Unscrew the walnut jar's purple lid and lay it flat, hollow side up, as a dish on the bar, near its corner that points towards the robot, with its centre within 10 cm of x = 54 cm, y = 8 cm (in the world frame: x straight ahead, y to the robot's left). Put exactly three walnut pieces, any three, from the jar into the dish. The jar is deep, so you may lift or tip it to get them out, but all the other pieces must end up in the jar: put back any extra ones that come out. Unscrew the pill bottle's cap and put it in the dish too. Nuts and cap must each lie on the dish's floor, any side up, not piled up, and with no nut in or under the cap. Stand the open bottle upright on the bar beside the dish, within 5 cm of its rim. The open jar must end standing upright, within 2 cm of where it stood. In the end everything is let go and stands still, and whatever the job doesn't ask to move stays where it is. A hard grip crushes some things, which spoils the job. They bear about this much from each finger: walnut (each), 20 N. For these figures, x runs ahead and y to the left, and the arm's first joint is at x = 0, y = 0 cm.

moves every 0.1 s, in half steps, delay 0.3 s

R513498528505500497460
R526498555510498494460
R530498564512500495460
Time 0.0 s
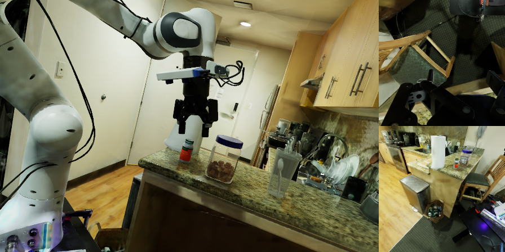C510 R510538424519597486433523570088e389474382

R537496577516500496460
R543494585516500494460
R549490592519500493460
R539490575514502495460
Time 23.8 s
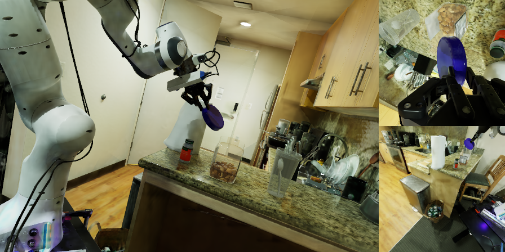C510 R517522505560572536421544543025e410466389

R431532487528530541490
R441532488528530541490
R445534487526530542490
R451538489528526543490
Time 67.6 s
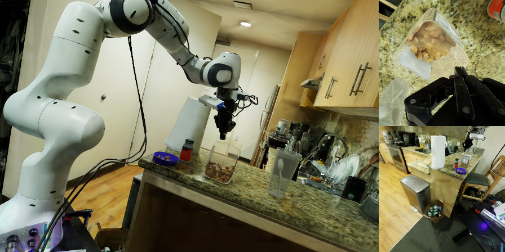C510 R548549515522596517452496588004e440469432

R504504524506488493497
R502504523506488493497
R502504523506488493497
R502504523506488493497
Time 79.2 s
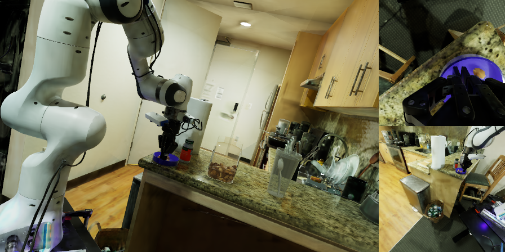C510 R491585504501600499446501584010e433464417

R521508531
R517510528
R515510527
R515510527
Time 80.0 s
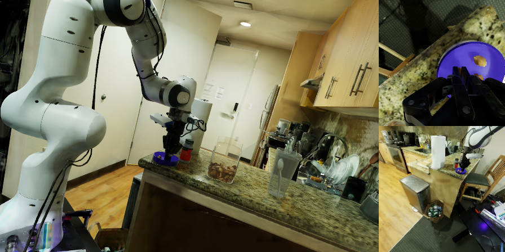C510 R496585508502600500446501584010e434465422

R504508516
R501508513
R501508513
R501508513
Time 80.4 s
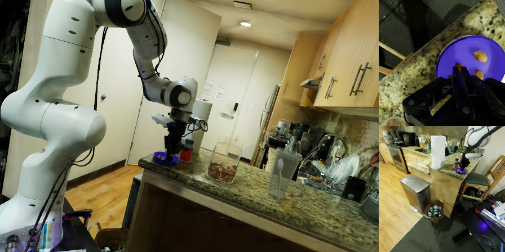C510 R497585509502600500446501584010e434465423

R501506513
R502506509
R501506504
R498506499
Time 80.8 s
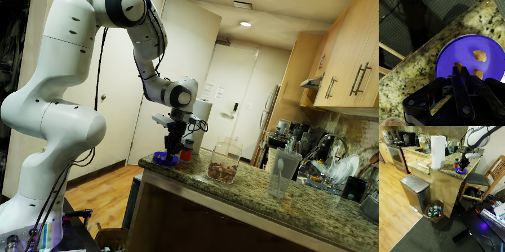C510 R497585510501600501445500584010e434466424

R499506498
R497504497
R497504497
R497504497
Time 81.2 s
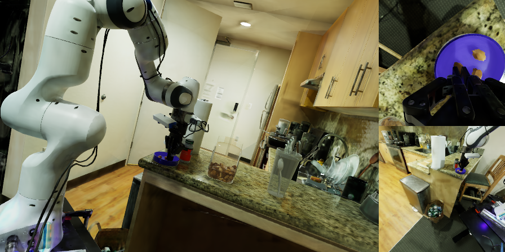C510 R498585511500600500445499583010e434466426

R497504497
R497504497
R497504497
R497504497
R493494494
R492484492
R492452492500502500540
R493418494500504500540
R500384500501520498540
R509358505501538496540
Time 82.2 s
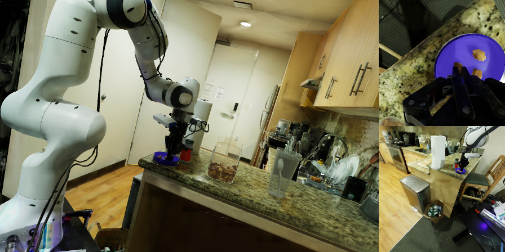C510 R497585510499600500445500583012e434466425

R518352511502550494533
R523356515502556492524
R538382527502558492516
R550404539500560492507
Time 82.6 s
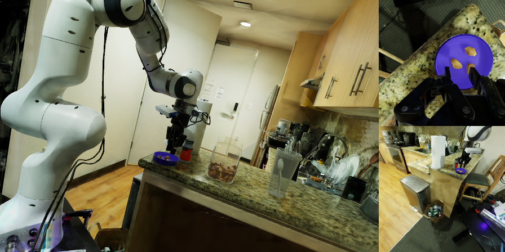C510 R497572511496600499456499590047e434465422

R561434550498556493500
R565458557497550495500
R565476559497544495500
R553484548497534495500
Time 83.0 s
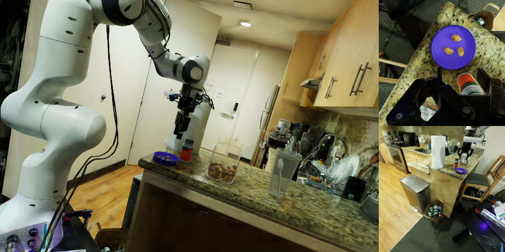C510 R501558516498600501482499598063e434465422

R547484540499528498500
R540480534501524498500
R540476530501522498500
R536474527502520499500
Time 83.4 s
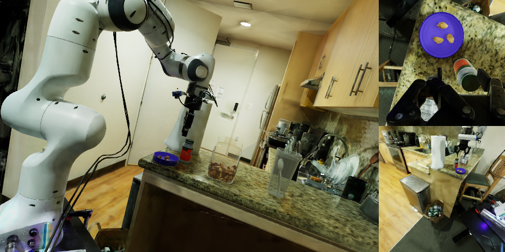C510 R507558523499600499499501600063e435467430

R531474523502518499500
R528476520502518499500
R526476518501516498500
R524476517501516498500
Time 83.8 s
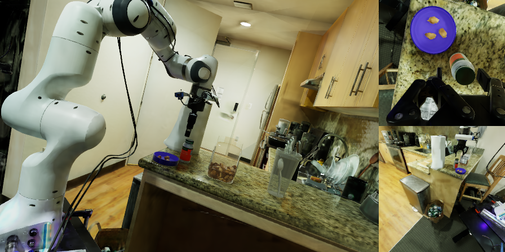C510 R510558526499600499506501600063e436469436

R524474517503516497500
R521476514503512497500
R516476509502510499500
R513476506502508499500
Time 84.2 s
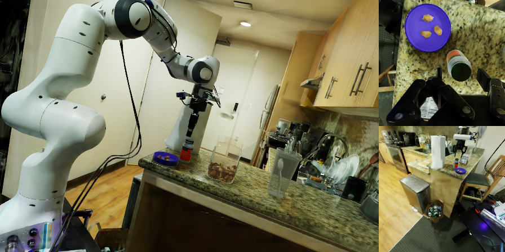C510 R512558528499600499511501599063e437471439

R513474504502508499500
R512474503502508499500
R512474501502506499500
R510478501502506499500
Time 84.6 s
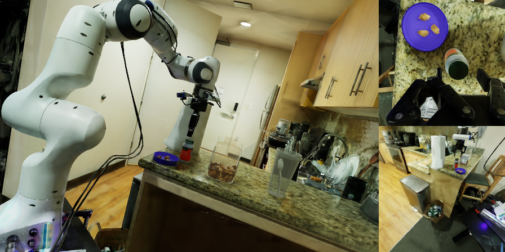C510 R513558529499600498512502599063e437471440

R506486502
R500492500
R496498501
R494500500
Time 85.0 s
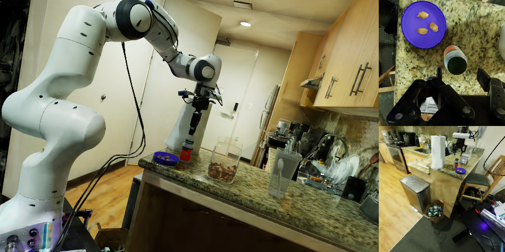C510 R515555529500600499515501599063e437471440

R494500498
R496500499
hold
hold
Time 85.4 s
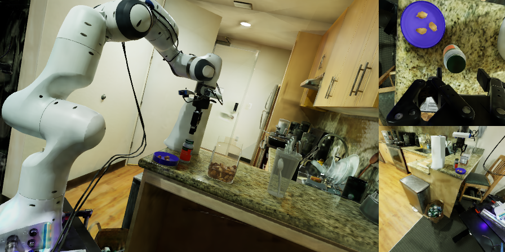C510 R515554530500600500516500599063e437471440

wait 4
R484500483500486500460
R469502469500474500460
R454504450500458500460
R443504437501448498460
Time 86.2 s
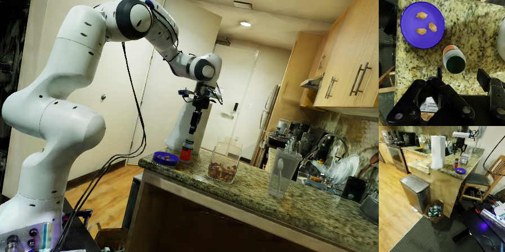C510 R514554530500600500515500599060e437471439

R434510430503442497468
R428518428505440497477
R446518446505454497486
R452534449505454495500
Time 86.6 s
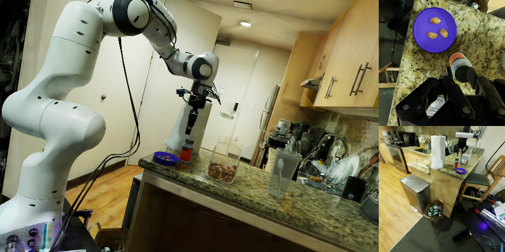C510 R507555523498600498495502600023e435468432

R455550452505450495500
R468546464504458495500
R466558466504460495500
R470564467504462495500
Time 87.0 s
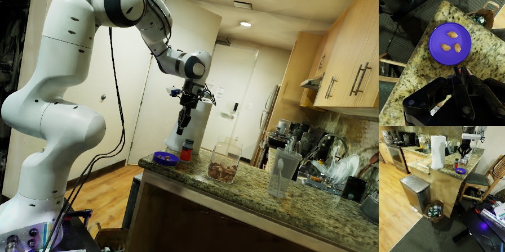C510 R499557515498600499473501596009e433465421

R470570467504462495500
R476556473504468495500
R483550479505476495500
R489542487505480495500
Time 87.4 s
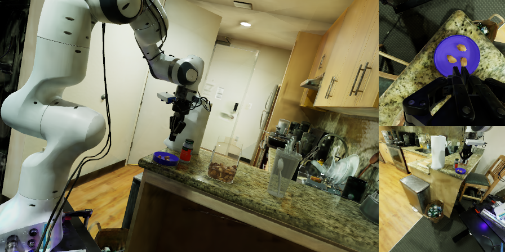C510 R493566510498600498457501590009e432464416

R492540490505484495500
R496536491503486497500
R498532493503488497500
R501526496504488495500
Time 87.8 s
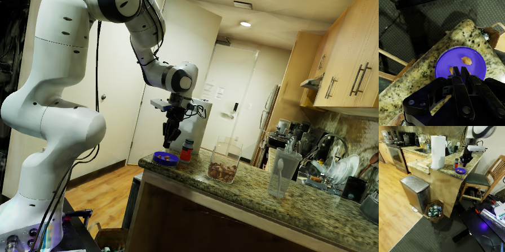C510 R490573507498600499450500587009e432464414

R504524499504490495500
R506524500504492495500
R506524500504492495500
R508522500502494494500
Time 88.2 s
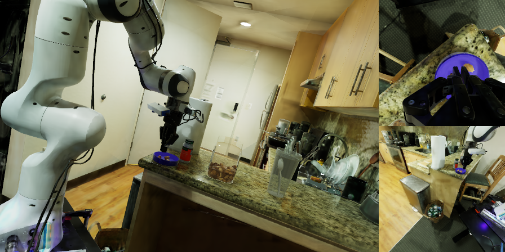C510 R489576506498600499448500585009e432464413

R510518501501494496500
R512514501501494496500
R512510503502494494500
R513510504502494494500
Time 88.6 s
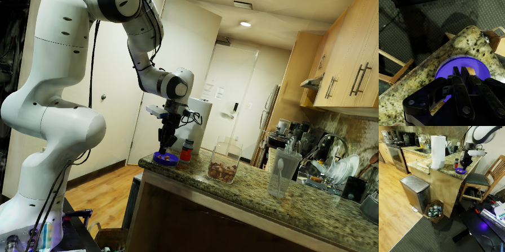C510 R488579505498600499447500585009e432464413

R513510504502494494500
R513510504502494494500
R512508503501494496500
R508508502
R506504502
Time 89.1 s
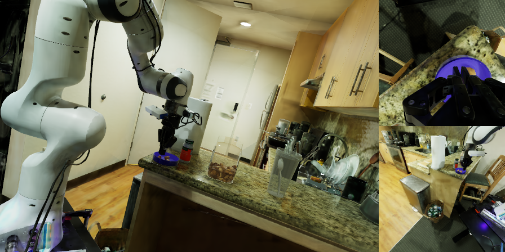C510 R488579505499600500446500584009e432464414

R504502501
hold
hold
hold
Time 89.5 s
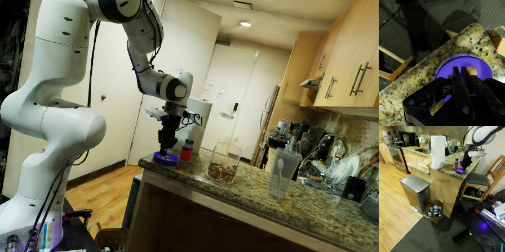C510 R489580506500600500445500583009e432464414

hold
R502512499
R504522499
R505530497
R501526498
R498524499
R496520501
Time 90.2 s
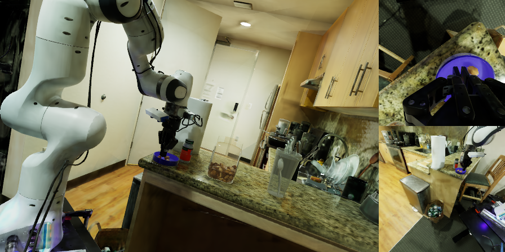C510 R490582505501600500445501583009e433464415

R496520501
R494516500
R494516500
R493516502
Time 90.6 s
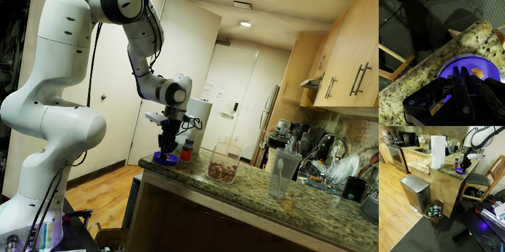C510 R491585505501600499444502583009e433464417

R491516502
R491514502503502505500
R491510502503502505500
R491506504503502505500
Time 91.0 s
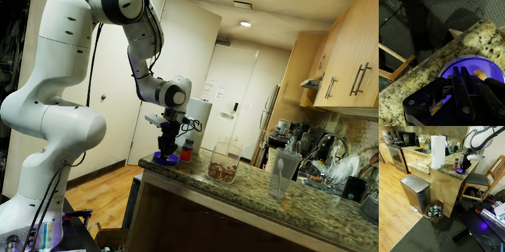C510 R491587505502600499444502583009e433464418

R489506503503504505500
R489506503503504505500
R489506503503504505500
R491506502
R492506500
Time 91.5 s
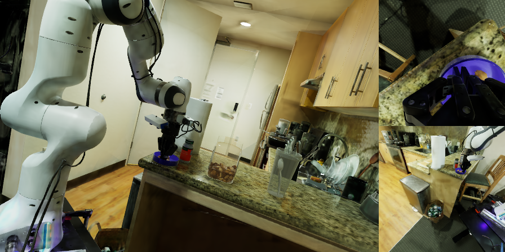C510 R491587505502600499444502583009e433464419

R494506498
R495506496
R495506496
R497506497
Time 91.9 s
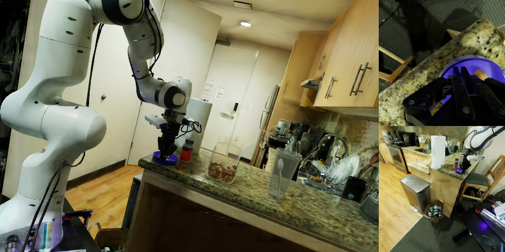C510 R491587506500600500445500584009e433464419

R497506497
R497506497
R497506497
R497506497
R497506497
R497502495
R497496495
R501496498
R504496501
R509496505
R514496510
R519496514
R524496517
R528496518
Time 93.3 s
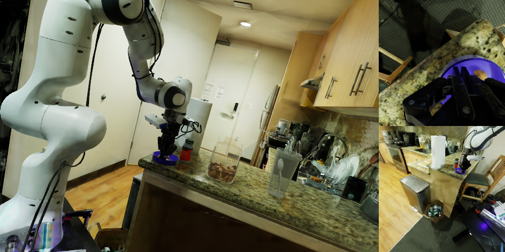C510 R490587506500600501445499584009e433464419

R532496521
R532496519
R532496519
R527496514
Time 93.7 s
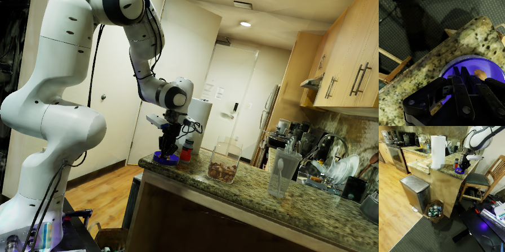C510 R492587507499600502445498584009e433465421

R527496514
R527496514
R525496513
R524496511
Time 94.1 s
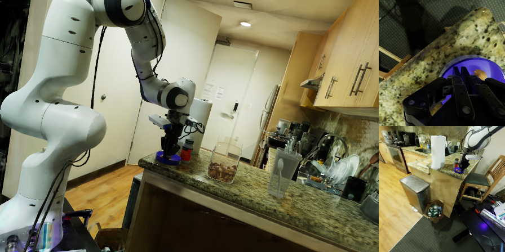C510 R494587509500600502445498584009e434465423

R521496508
R517496505
R514496502
R515496500
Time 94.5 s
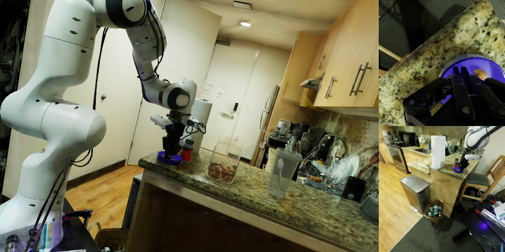C510 R496587511500600502445498584009e434466425

R513496499
R513496499
R510496501
R506496500
